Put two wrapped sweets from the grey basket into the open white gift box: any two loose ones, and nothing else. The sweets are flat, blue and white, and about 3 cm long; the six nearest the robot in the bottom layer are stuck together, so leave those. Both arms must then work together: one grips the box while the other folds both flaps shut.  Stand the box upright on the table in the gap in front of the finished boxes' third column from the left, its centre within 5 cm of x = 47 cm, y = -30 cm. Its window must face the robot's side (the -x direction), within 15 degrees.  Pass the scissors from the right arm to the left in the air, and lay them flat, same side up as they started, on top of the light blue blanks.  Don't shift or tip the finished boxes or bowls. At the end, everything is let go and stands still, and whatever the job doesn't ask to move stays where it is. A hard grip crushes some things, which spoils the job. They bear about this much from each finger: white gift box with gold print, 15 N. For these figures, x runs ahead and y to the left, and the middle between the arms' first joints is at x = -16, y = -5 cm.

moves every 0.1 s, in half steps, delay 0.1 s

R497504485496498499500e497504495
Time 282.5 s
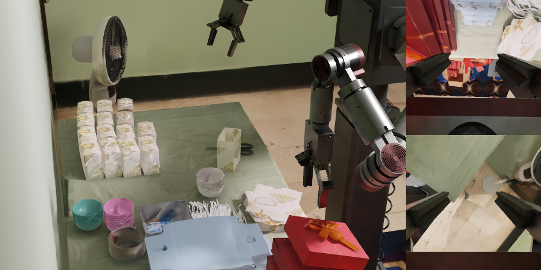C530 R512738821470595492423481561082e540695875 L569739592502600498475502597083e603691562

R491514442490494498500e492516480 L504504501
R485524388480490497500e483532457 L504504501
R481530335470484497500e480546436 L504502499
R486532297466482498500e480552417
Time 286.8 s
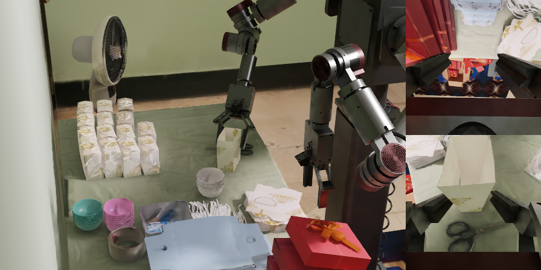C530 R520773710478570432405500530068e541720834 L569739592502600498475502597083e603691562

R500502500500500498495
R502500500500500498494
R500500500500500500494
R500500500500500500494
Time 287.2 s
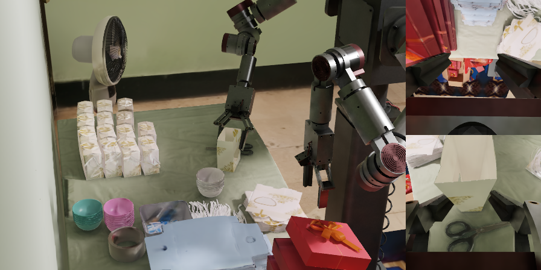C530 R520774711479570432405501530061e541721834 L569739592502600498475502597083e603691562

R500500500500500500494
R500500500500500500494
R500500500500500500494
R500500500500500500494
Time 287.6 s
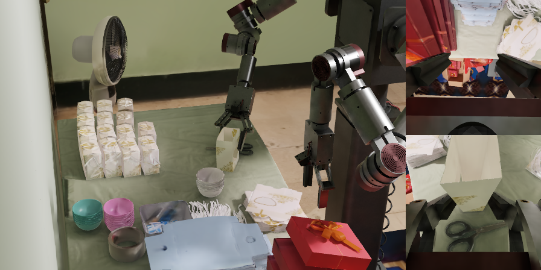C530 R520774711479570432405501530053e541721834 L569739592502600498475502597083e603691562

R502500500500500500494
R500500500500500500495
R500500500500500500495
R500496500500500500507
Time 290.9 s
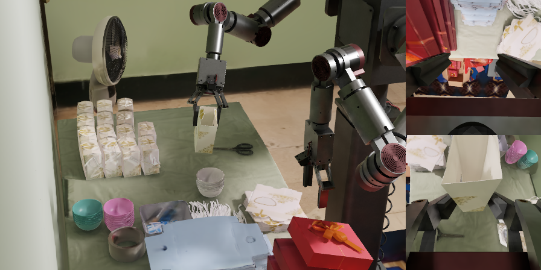C530 R501745694489583445402483494052e545704785 L569739592502600498475502597083e603691562

hold
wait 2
L484502517504500501500e490502508
L445508561514502503500e465506527
L397512615523506507500e436510553
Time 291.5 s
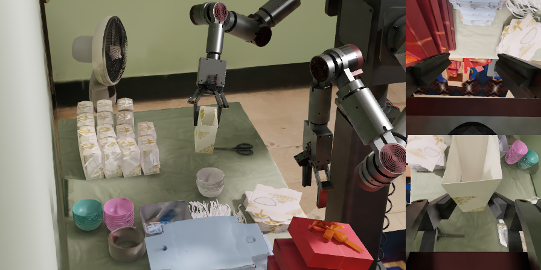C530 R501745694489583445402483494052e545704785 L567740595502600501475500597083e601692564

L360510660528508513500e411508580
L339504688527510517500e400498602
L334496699522512520500e401486616
L342486691515512522500e410474621
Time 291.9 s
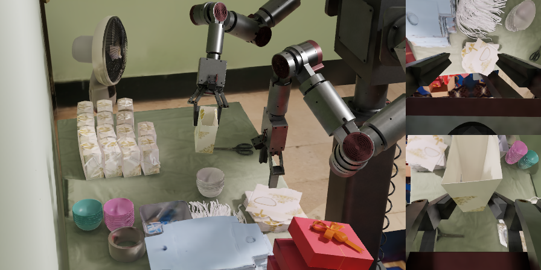C530 R501745694489583445402483494052e545704785 L538742627493598519482480596083e585692580

L366480668507512522500e428468615
L399478630504512519500e449468595
L440482582501508513500e472478559
L476492533e488490524
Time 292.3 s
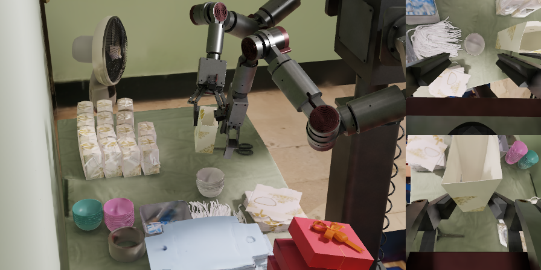C530 R501745694489583445402483494052e545704785 L513739657482595525493473596083e572687600

L494496507
hold
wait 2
L493500503
L489498504
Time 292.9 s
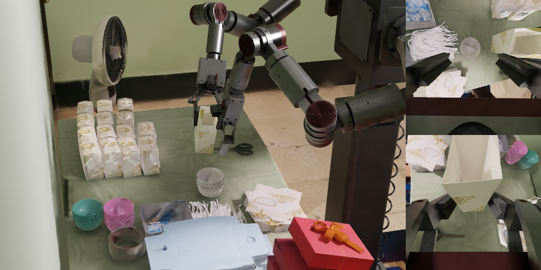C530 R501745694489583445402483494052e545704785 L511739660481595525493473596083e570686602

L482496508
L477494511
L478492513502500499500
L482492516
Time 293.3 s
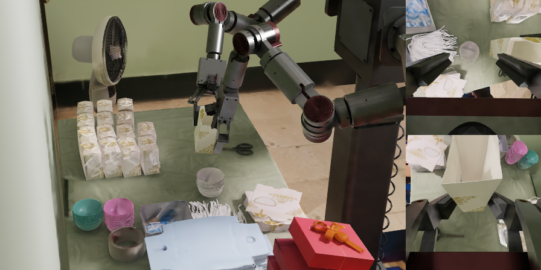C530 R501745694489583445402483494052e545704785 L507738661481595525493473596083e569684605

L487492522
L492492527
L497494528
L499494529
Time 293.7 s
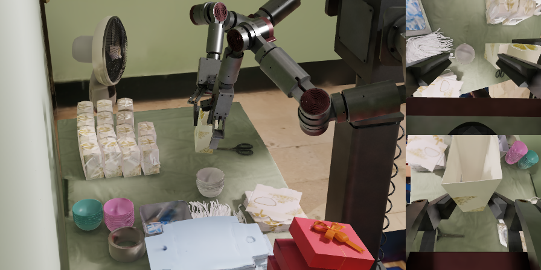C530 R501745694489583445402483494052e545704785 L505737664481595526493472596083e567681609

L506496528
L511498525
L519502517
L522504509
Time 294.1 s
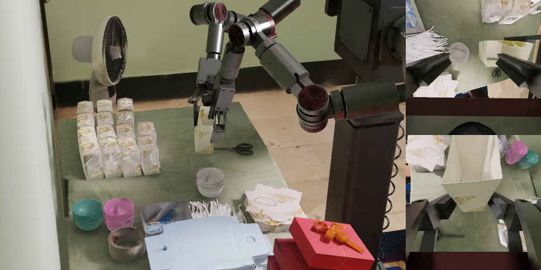C530 R501745694489583445402483494052e545704785 L506735671481595526493472596083e567681612

L519504507
L516504504
L504502501
L492500498
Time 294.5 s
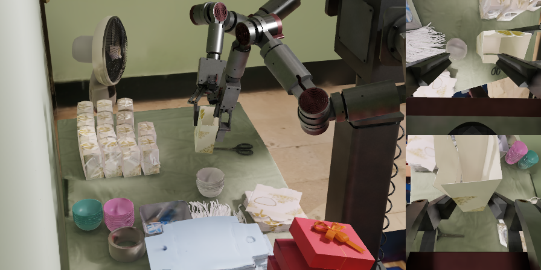C530 R501745694489583445402483493052e545704785 L510736672481595526494472596083e567682612

L482496498
L476496498
L474494498
L474494498
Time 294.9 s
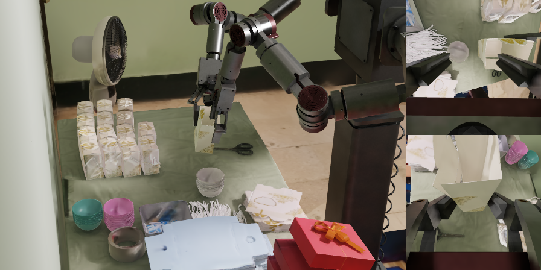C530 R501745694489583445402483493052e545704785 L506736671481595526493472596083e567680613

L474494498
L475494500
L485496501
L491496502
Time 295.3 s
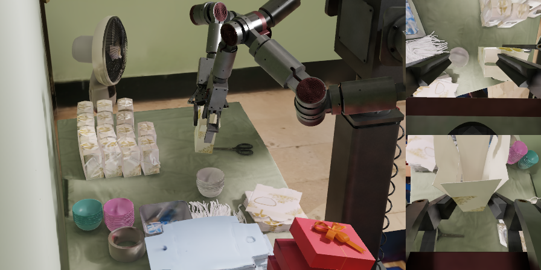C530 R501745694489583445402483493052e545704785 L501735670481595526493472596083e565677615

L490498500
L496494499
L505492497
L512488494
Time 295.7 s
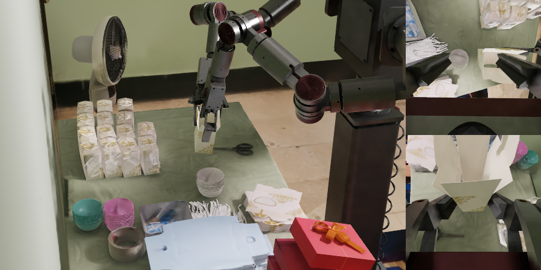C530 R501745694489583445402483493052e545704785 L500735670481595526494472596083e565676616

L516486492
L513484487500500500487
L510484484500500500487
L508482483500500500482
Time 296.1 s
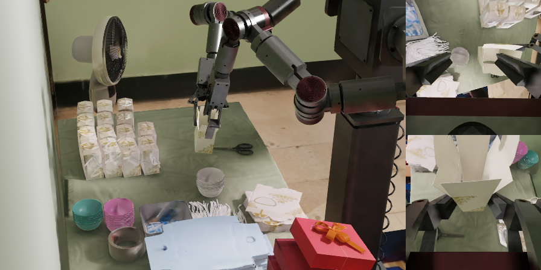C530 R501745694489583445402483493052e545704785 L502731669481595526494472596076e565676613

L506482483500500500490
L506486485500500500494
L505490489
L501494494
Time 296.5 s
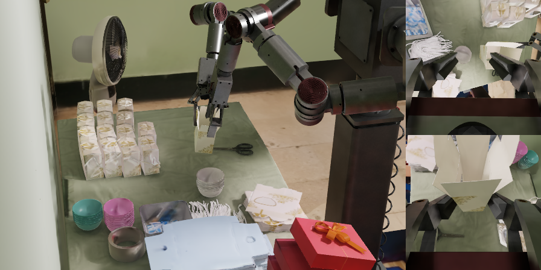C530 R501745694489583445402483493052e545704785 L504729666481595526494473596062e565675611

hold
hold
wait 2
L485516484497496503500e504506493
L450558435489490510500e510522476
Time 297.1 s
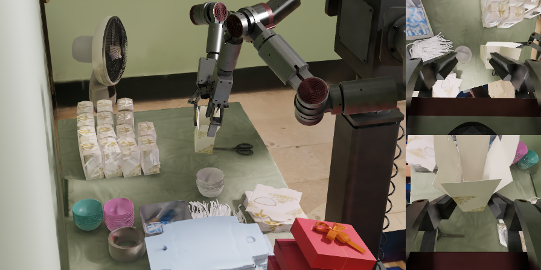C530 R501745694489583445402483493052e545704785 L503728665481595526494473596062e566676609

L415602371480484516500e521540456
L407636318471480520500e530552441
L424638299464486520500e535552438
L451618316465494517500e535544447
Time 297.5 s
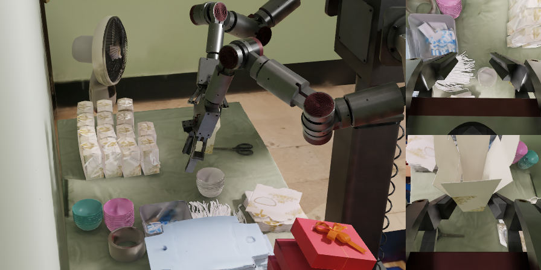C530 R501745694489583445402483493052e545704785 L486748638466594508487487598062e569682602

L478574376475498509500e525528465
L494532445489498502500e510510486
L501510488
hold
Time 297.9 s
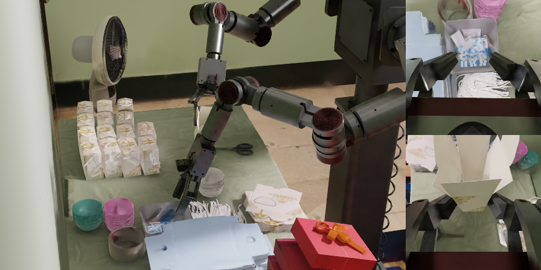C530 R501745694489583445402483493052e545704785 L482762616462592494485500599062e574688595

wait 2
L500506500500502500494
L498512500500502500494
L498520500500504498489
L498524500501506496489
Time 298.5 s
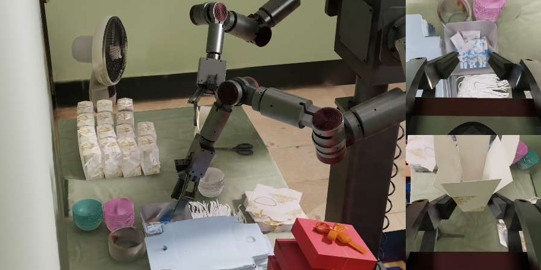C530 R501745694489583445402483493052e545704785 L481762616461592494486500599056e574688595

L498528500501506496489
L496528499501504496489
L498528500501504496489
L497526503501506496489
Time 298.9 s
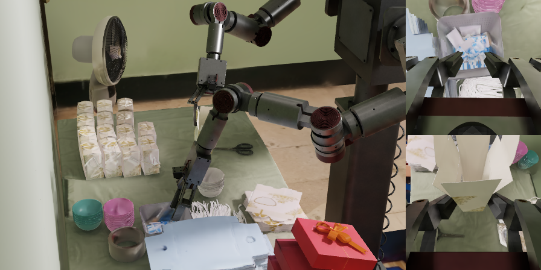C530 R501745694489583445402483493052e545704785 L481768616463593496490500600040e573688598

L496526501501506496489
L496526501501504496489
L498528501501504496489
L498526501500504498489
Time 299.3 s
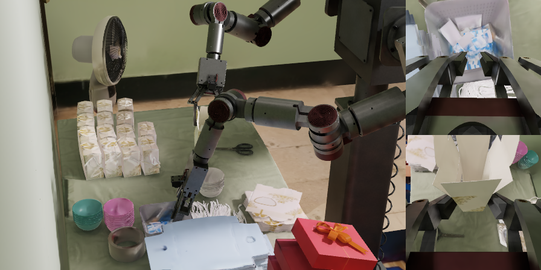C530 R501745694489583445402483493052e545704785 L481774615467594498495500600025e572689602

L500526502500502498490
L501524502500500498494
L500522502
L500518502
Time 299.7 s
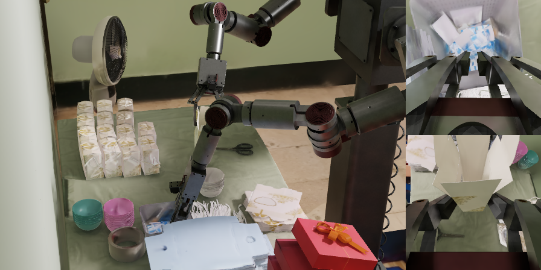C530 R501745694489583445402483493052e545704785 L480779615467594499496500600014e571689605

L502512499500496500500
L504508493500494500500
L505506487500490500500
L508504485500488500500
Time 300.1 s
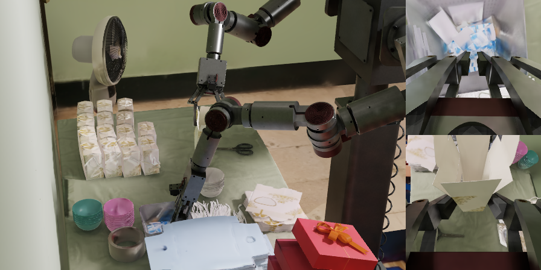C530 R501745694489583445402483493052e545704785 L480780615467594498493500600013e572690606

L508502483500488500500
L508502481500488500500
L508502481498488500500
L508502483498486500500
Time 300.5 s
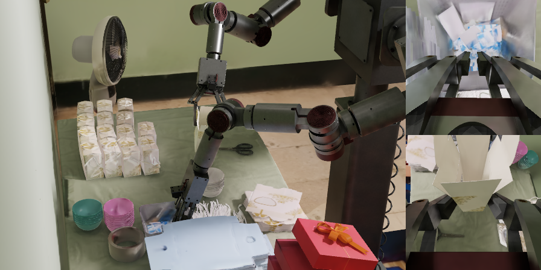C530 R501745694489583445402483493052e545704785 L481780613467594495483499599013e573691604

L507498487500490500500
L507494489500492500500
L504486493
L500478500
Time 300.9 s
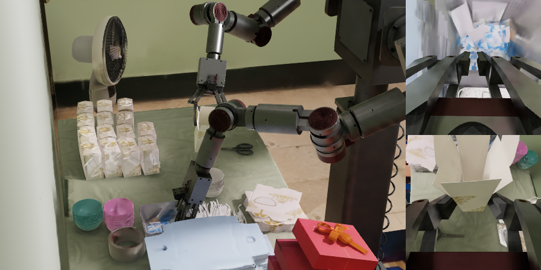C530 R501745694489583445402483493052e545704785 L482780610467594492476500597013e573691602

L497480503500506500515
L495484503500508500515
L496490501500508500521
L495492503500512500513
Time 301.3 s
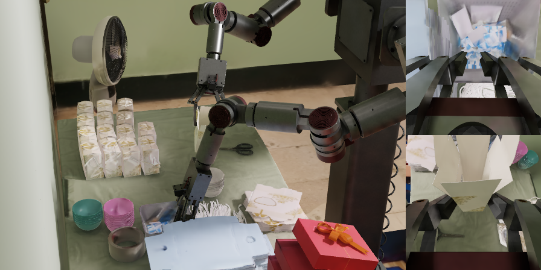C530 R501745694489583445402483493052e545704785 L483778610468594493479500598026e573690601

L498498501500508500508
L498502500
L498504500
L500504500500502500500
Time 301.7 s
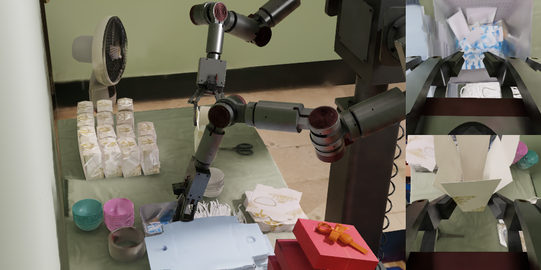C530 R501745694489583445402483493052e545704785 L482777611468594495484500599038e573690601

L500504500
L500504500
L500504500
L500506500
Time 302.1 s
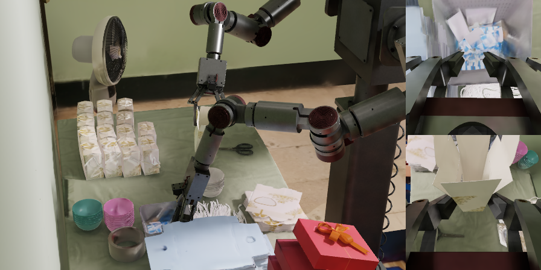C530 R501745694489583445402483493052e545704785 L482777611467594495485500599038e573690601

L500506500
L500504500
L500504498
hold
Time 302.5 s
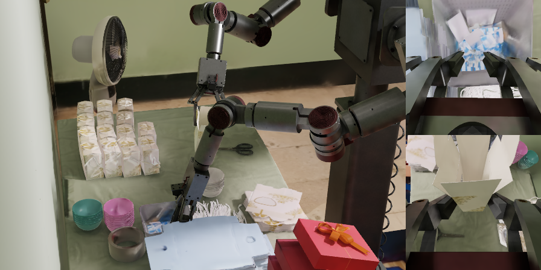C530 R501745694489583445402483493052e545704785 L481777611467594495485500599038e573690601

hold
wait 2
L499500496500502500494
L497500493500502500494
L497498487500500500489
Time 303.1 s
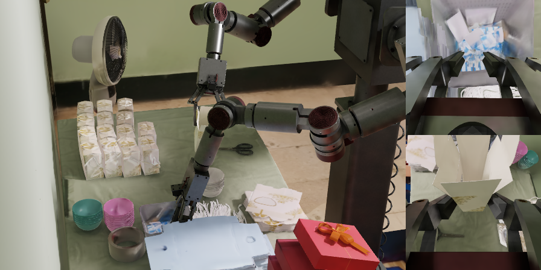C530 R501745694489583445402483493052e545704785 L481778611467594496486500599035e573690601

L496498483500500500489
L494498480500498500489
L495496478500498500489
L494502482500500500489
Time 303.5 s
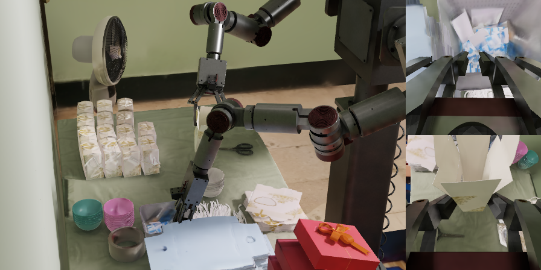C530 R501745694489583445402483493052e545704785 L481778608467594496486499599019e573689601

L495508486500500500491
L498514491500500500495
L497516497
L494512499
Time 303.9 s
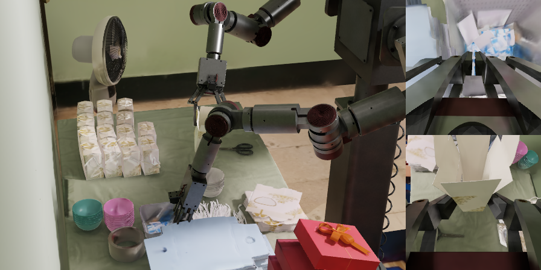C530 R501745694489583445402483493052e545704785 L479780605467594496486499599004e572689603

L490506498
L488504497
L500500500
L500500500
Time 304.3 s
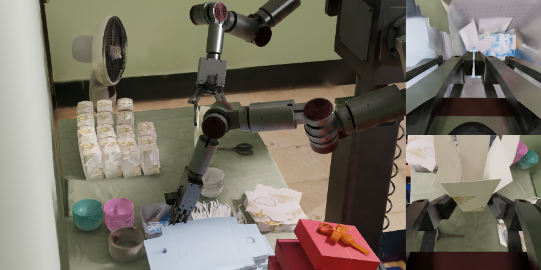C530 R501745694489583445402483493052e545704785 L477780604466594496486499599003e570687607

L514508493
L509502498
L507504496e504504491
hold
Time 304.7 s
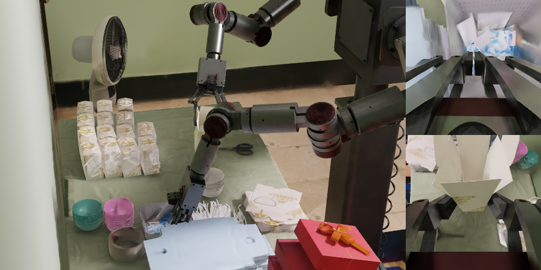C530 R501745694489583445402483493052e545704785 L478780605466594496486499599003e572689604

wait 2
L502502500498498501505
L500500500493496503505
L502502499489496504500
L501502502488492506500
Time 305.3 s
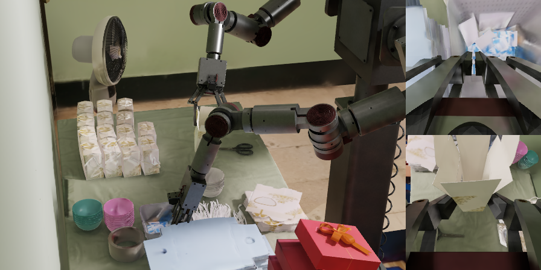C530 R501745694489583445402483493052e545704785 L479780604465594492484502599005e572690603

L499504504491492504500
L498506501491494504500
L494504501495496503500
L491504502498496501500
